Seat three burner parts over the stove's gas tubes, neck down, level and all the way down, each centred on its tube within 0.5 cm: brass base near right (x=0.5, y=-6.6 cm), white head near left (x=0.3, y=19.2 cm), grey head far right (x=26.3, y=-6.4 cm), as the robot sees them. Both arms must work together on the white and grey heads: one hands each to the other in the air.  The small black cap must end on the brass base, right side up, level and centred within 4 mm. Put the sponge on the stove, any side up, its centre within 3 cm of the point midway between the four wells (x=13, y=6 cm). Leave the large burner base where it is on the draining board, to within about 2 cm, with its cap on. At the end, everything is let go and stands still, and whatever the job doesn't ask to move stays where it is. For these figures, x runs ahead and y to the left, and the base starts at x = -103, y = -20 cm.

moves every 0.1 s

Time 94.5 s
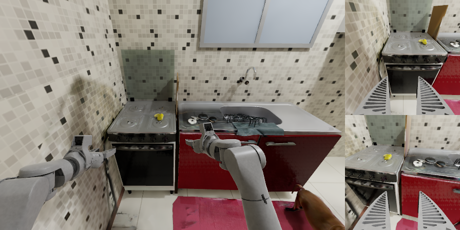C530 R531625399483554582598499520077e548606256 L421622377500553585600499500071e422603231 E500530

B521498493
B521498493
B522498493
B522498493
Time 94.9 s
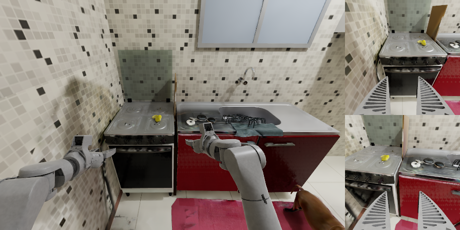C530 R529626399483554582598499521077e547607257 L419623377500553585600499500071e421605231 E500530

B522498494
B522498493
B522498493
B522498493
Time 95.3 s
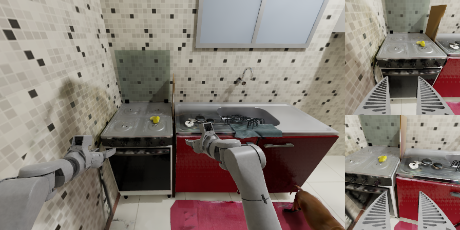C529 R530624399483554583598499520077e547605256 L420621377501553585600499500071e421602231 E500530

B522498493
B522498493
B522498493
B522497493
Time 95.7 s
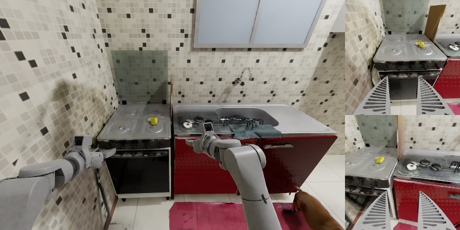C530 R533628400484554583598499519077e550609257 L423625378501553585600499499071e423607232 E500530

B522497493
B522497493
B522498493
B522498493
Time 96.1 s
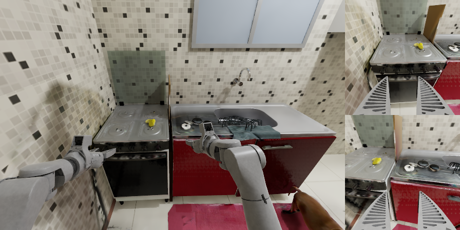C530 R530625400484554583598499520077e547606257 L419622377501553585600499500071e421603231 E500530

B521498493
B521498493
B521498493
B522498493
